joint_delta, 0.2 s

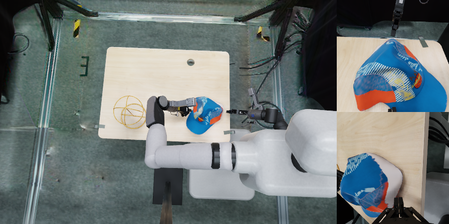R joints -14 5 -20 -90 53 53 -8, 266 49 45, 17 67 -72, -2 -73 -69, 0. L joints 3 50 26 -68 -4 -24 -62, 266 276 43, 4 -68 -73, -100 -6 0, 0. Camera -6 393 1330, 20 1 -98, 4 -100 0

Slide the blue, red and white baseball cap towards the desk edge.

R515508472522513476493500 L504490505496509507512500
